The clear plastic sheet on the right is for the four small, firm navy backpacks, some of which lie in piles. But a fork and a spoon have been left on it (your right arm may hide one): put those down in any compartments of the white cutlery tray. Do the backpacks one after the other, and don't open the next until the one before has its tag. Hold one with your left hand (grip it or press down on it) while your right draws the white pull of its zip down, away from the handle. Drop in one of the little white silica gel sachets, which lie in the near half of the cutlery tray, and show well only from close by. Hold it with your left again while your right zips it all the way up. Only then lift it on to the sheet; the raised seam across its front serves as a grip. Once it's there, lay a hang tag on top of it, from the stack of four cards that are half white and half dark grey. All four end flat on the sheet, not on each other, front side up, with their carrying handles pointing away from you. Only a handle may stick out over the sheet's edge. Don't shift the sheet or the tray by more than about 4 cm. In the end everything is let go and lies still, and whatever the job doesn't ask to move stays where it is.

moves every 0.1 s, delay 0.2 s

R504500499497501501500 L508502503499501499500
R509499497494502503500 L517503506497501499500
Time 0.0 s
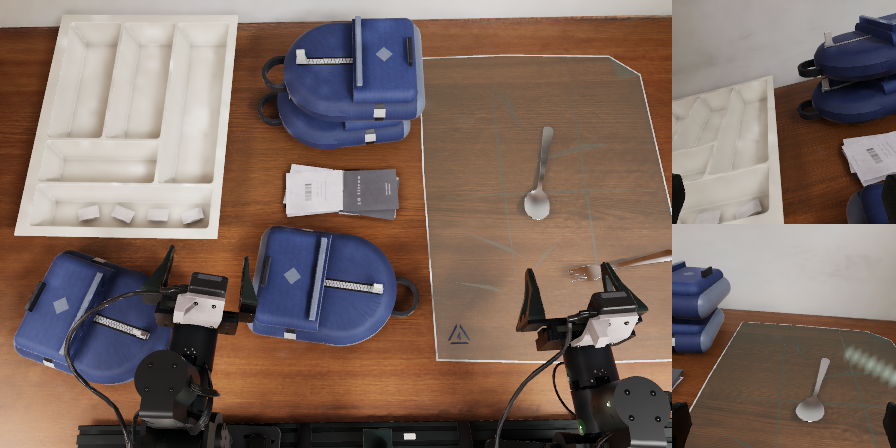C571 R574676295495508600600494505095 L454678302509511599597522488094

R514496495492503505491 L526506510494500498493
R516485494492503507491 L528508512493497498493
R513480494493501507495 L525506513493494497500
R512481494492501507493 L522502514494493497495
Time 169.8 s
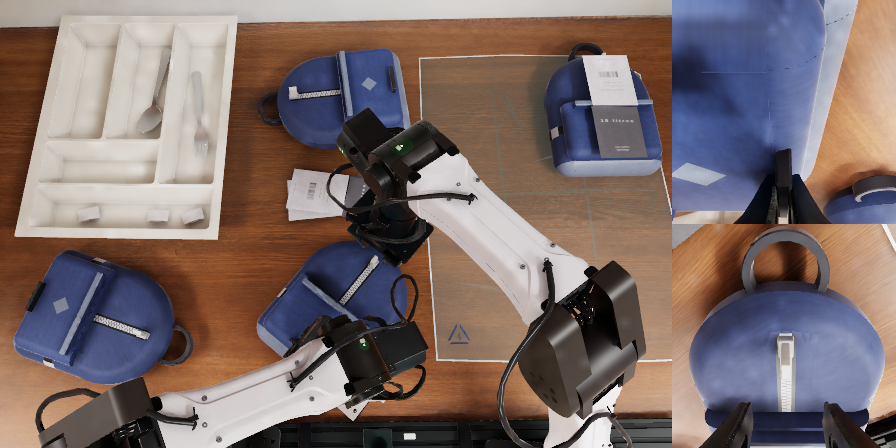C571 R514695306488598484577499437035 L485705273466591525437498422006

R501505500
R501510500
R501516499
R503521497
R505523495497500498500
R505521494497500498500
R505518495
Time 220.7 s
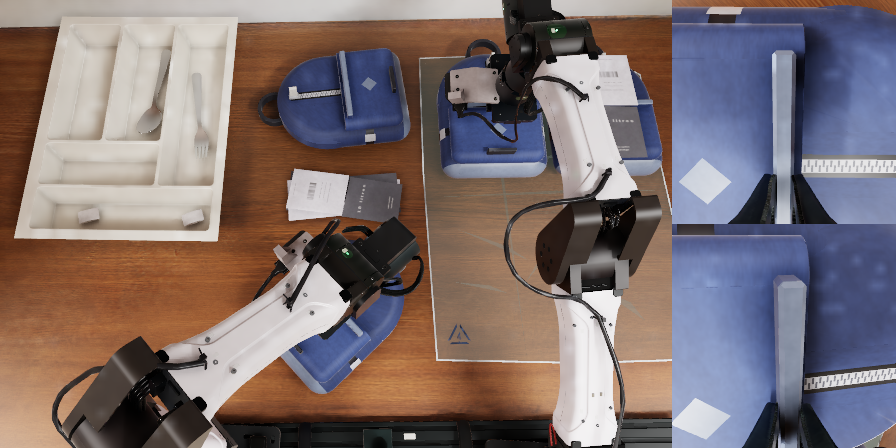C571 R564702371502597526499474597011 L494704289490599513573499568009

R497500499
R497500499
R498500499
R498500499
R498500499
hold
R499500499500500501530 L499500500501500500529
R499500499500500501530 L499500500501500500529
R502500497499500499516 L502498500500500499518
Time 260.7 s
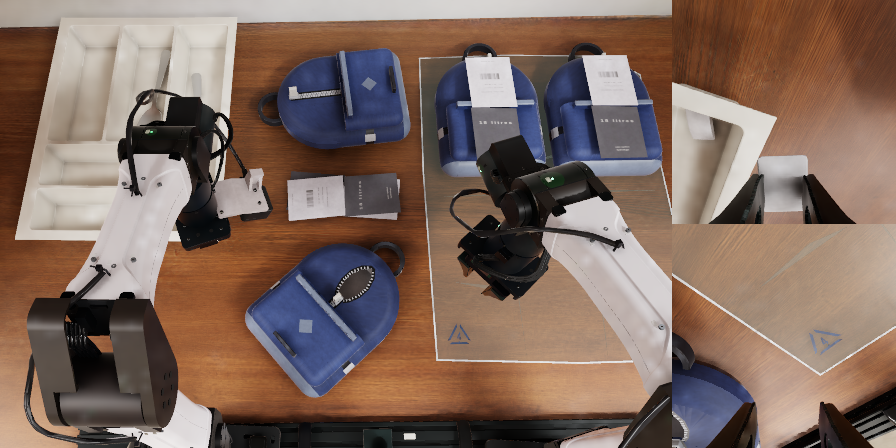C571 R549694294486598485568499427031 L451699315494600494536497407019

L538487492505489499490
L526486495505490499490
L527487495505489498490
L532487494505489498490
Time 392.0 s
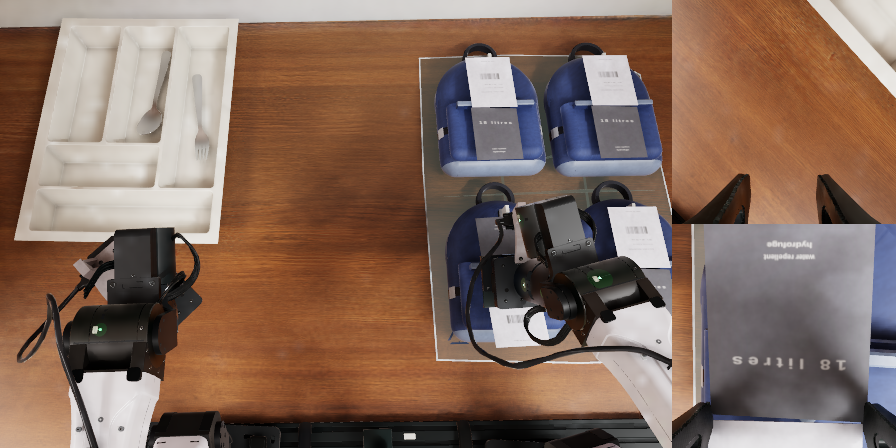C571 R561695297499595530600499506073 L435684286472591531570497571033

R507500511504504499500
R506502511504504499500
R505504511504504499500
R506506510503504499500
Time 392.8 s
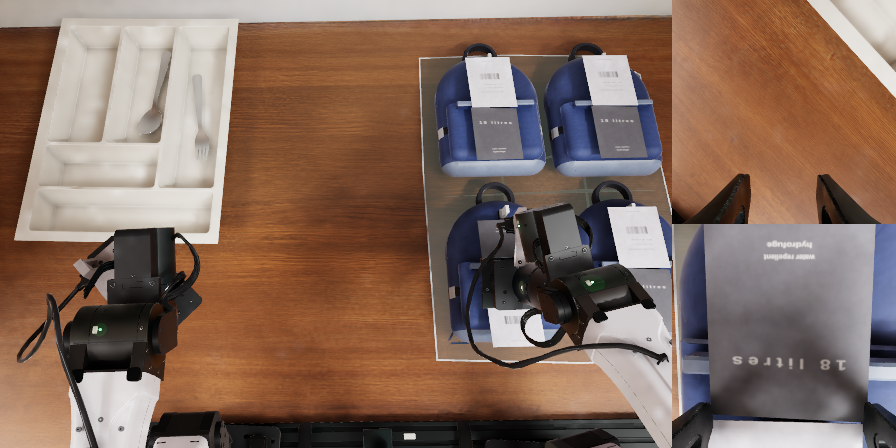C571 R562700298499595531600500503073 L435684286472591531570497571033

R506498509503503499500
R506497509503503499500
R506497509503503499500
R505498507502502499500
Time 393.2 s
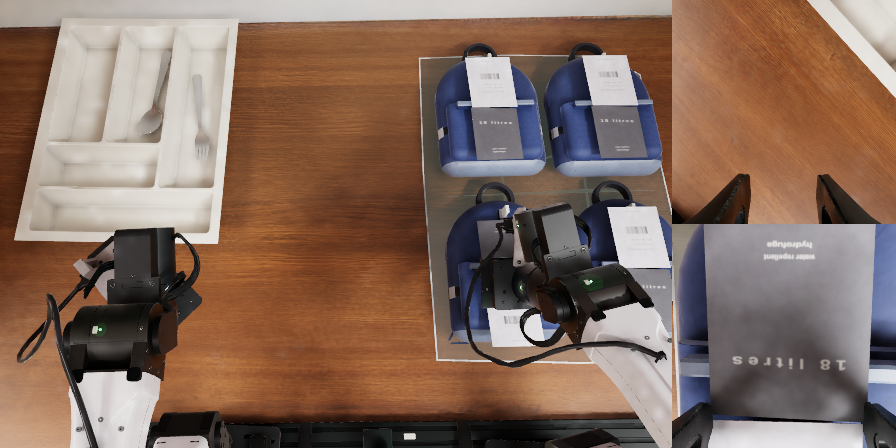C571 R562701298499595532600500503073 L435684286472591531570497571033

R503498506
R501497505
R501497504
R501497504
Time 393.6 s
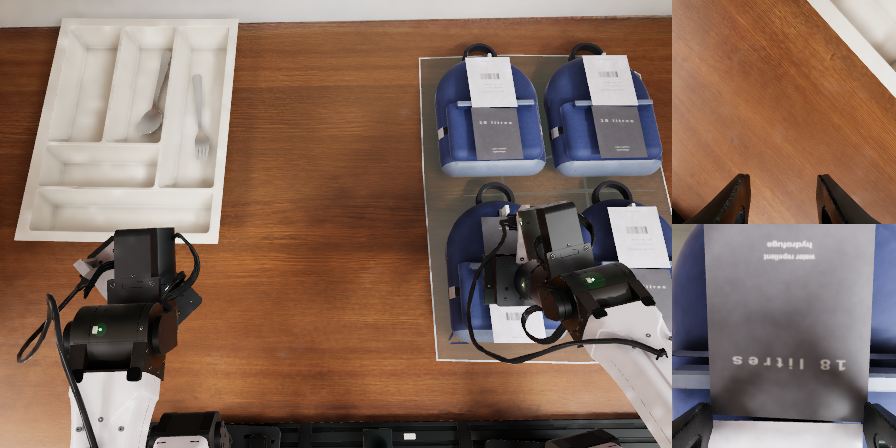C571 R564701299500595533600499501073 L435684286472591531570497571033

R500497504
R500497503
R500497503
R500497502
R499498502
R499498501
R498498501
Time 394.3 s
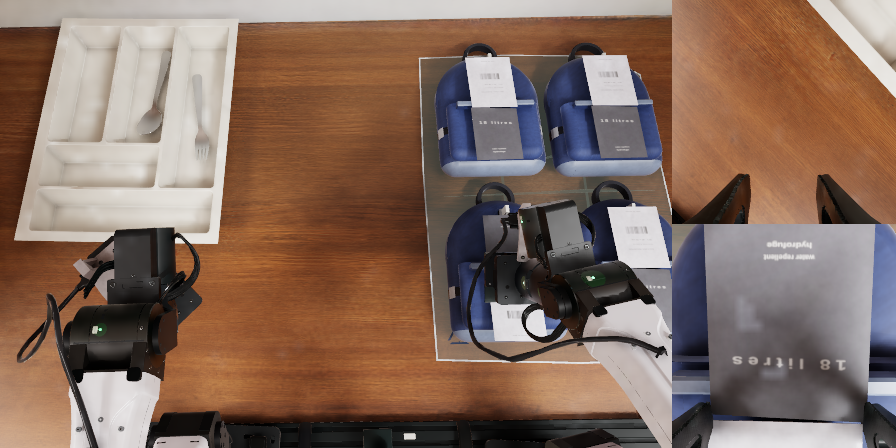C571 R564701300501594533600498501073 L435684286472591531570497571033

R498498501
R498499500
hold
hold
hold
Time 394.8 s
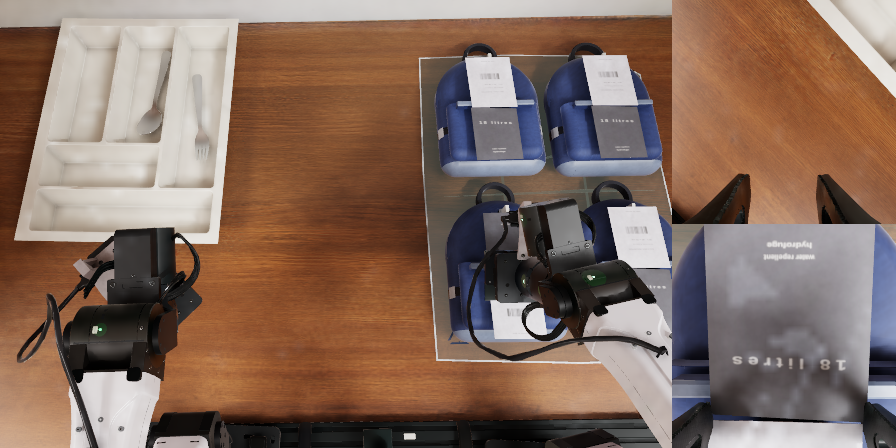C571 R564700301501594534600498501073 L435684286472591531570497571033

hold
hold
R499500499500500501519
R499500499500500501519
R499500499500500500511
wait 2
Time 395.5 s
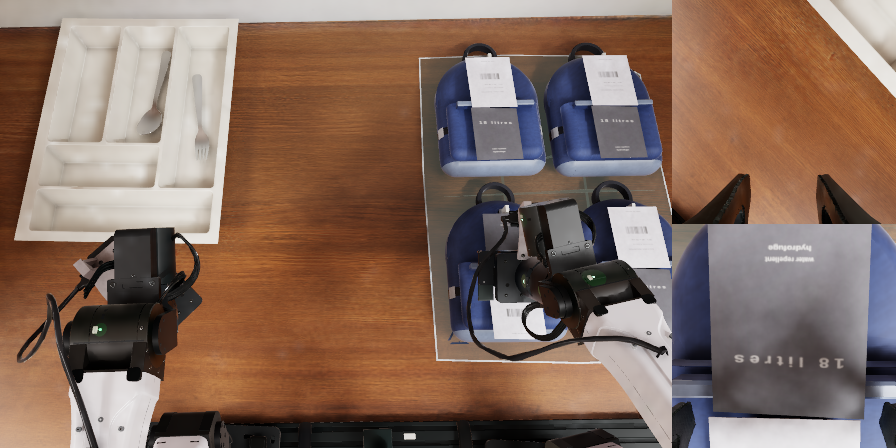C571 R564700301501594534600498501091 L435684286472591531570497571033

hold
R500495497
R500489496
R500473492
R499457493
R498447498504500501500
R496446501504500501500
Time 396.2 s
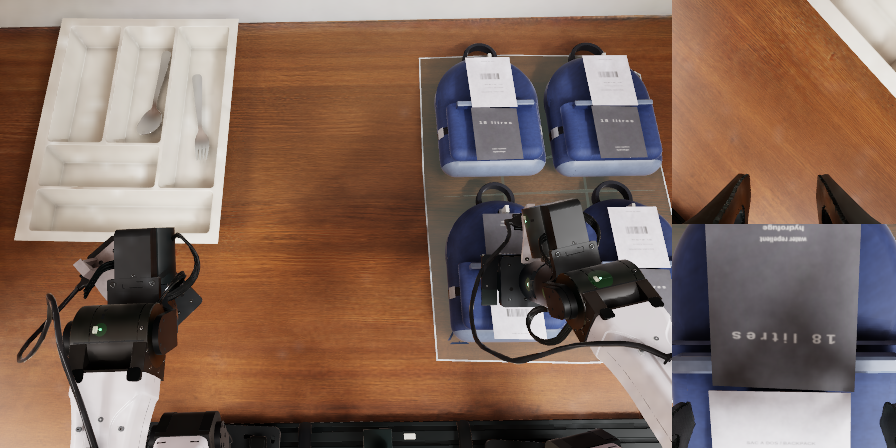C571 R565696298502595531600498500092 L435684286472591531570497571033

R496459502
R497471502
R498485501
R498493500
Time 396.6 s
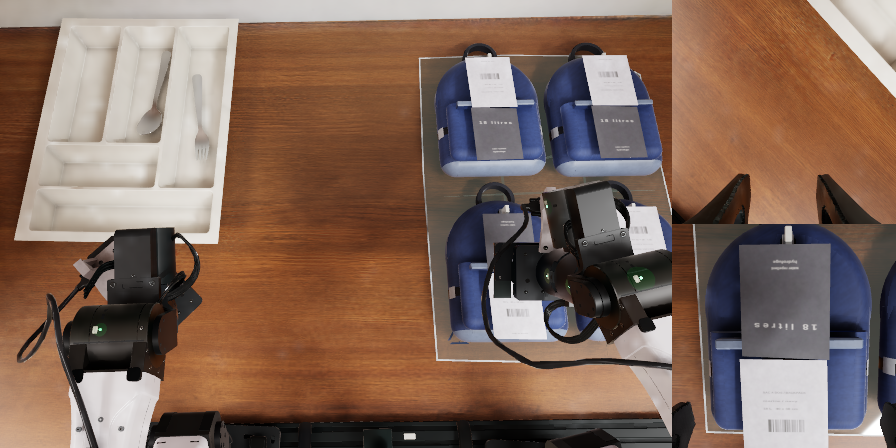C571 R564680298501594533600499499092 L435684286472591531570497571033

R499498499
R499498499
R499499498
R499498499
R499498499
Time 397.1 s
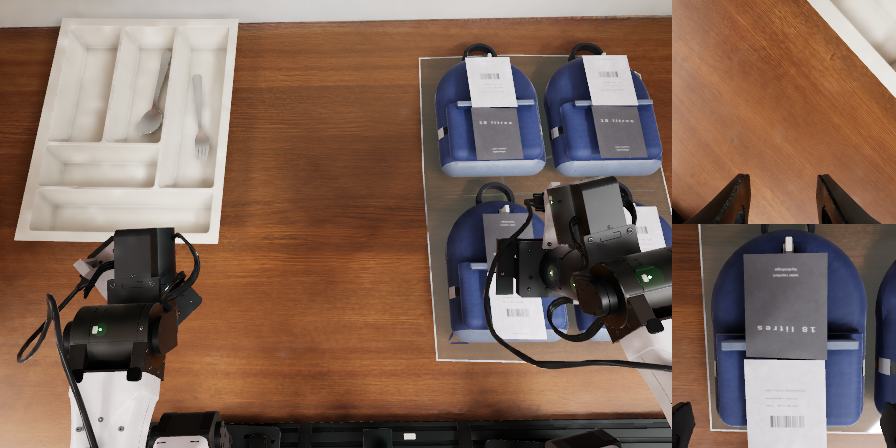C571 R564678298501594534600499499092 L435684286472591531570497571033

R499499500
hold
hold
hold
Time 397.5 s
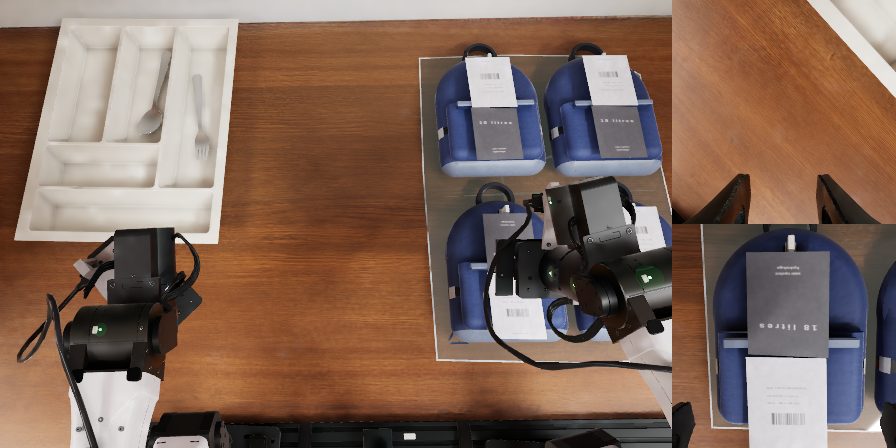C571 R564678298501594534600499500092 L435684286472591531570497571033

hold
hold
hold
hold
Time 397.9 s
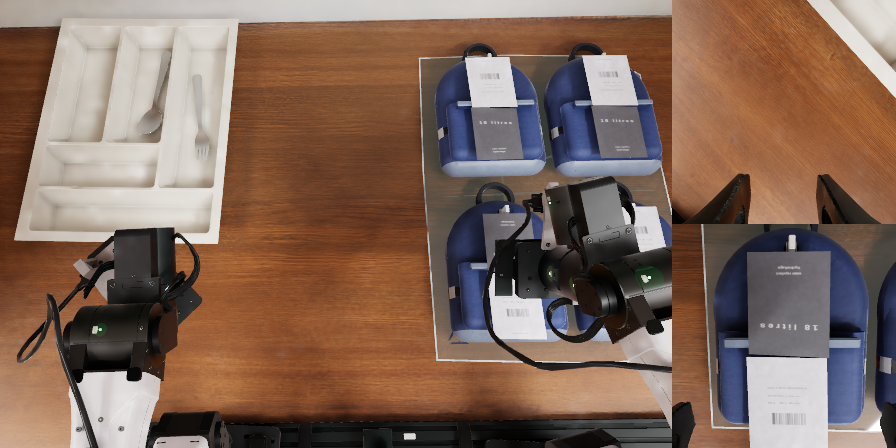C571 R564678298501594534600499500092 L435684286472591531570497571033

hold
hold
hold
hold
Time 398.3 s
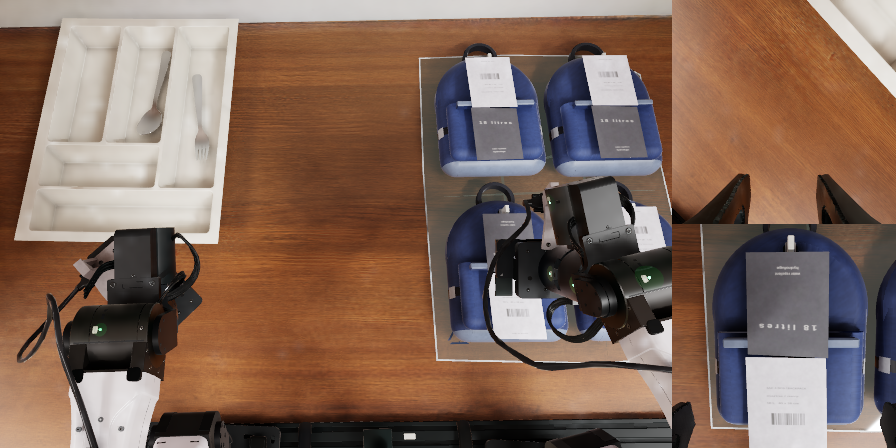C571 R564678298501594534600499500092 L435684286472591531570497571033

hold
hold
hold
hold
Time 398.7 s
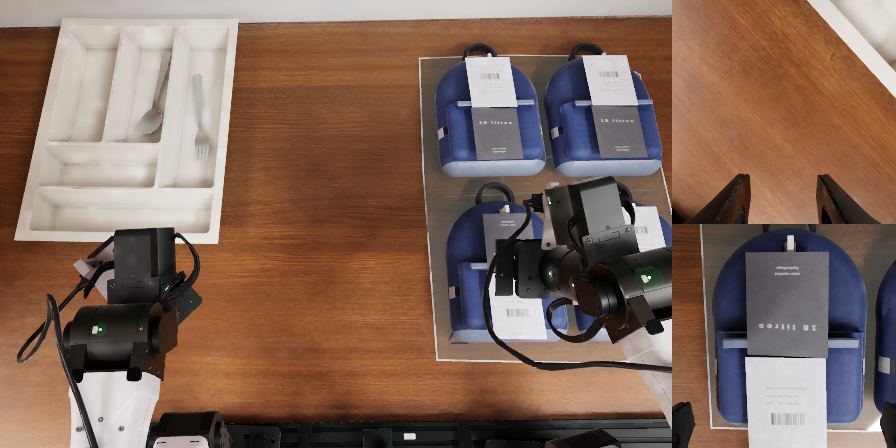C571 R564678298501594534600499500092 L435684286472591531570497571033

done
